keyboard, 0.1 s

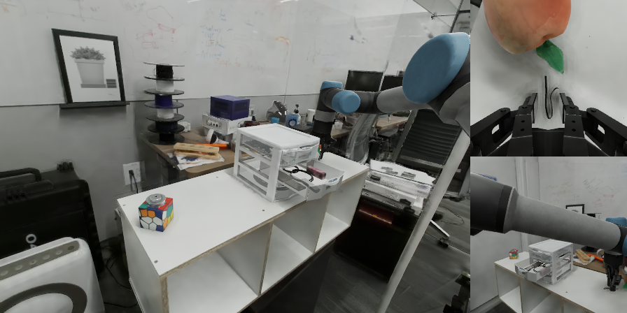R 375 351 912, 0 100 0, 93 0 -38, 28. Camera 375, 3 39 92, 100 -7 0

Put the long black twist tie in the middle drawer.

> x28
